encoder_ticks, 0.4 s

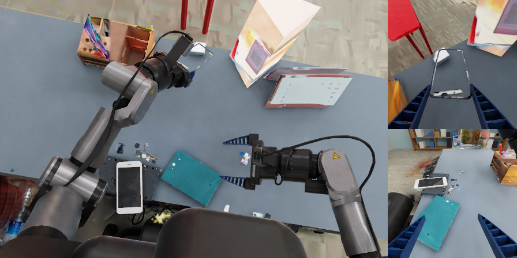R joints -14 -45 21 -84 68 -71 -9, 289 -94 135, -4 91 -41, 100 5 1, 91. L joints -36 14 -12 -76 -149 -55 -77, 557 71 119, 60 -38 -71, -51 -86 3, 66. Camera 149 36 1037, 23 -3 -97, 16 -99 7
1886,1536,2291,1089,2818,1240,1944,91,1635,2204,1908,1186,351,1424,1172,66

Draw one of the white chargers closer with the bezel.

1902,1575,2267,1162,2766,1209,1877,92,1482,2154,1916,1410,258,1473,1084,50
